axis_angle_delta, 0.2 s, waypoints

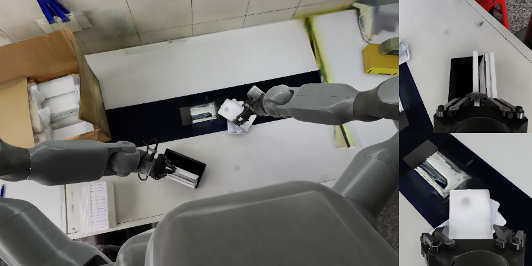R 470 -244 37, 25 27 -93, 72 -70 0, 89. L 272 60 86, -9 -49 -87, -82 53 -22, 10. Camera 113 -4 1081, 28 -5 -96, -19 -98 0

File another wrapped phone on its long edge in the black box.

right position: 0.0 -0.1 -0.4; rotation: -0.92 -0.31 -0.23 0.1; gripper: 8.6
left position: -0.2 0.0 -1.0; rotation: 0.33 0.43 -0.84 0.2; gripper: 0.0
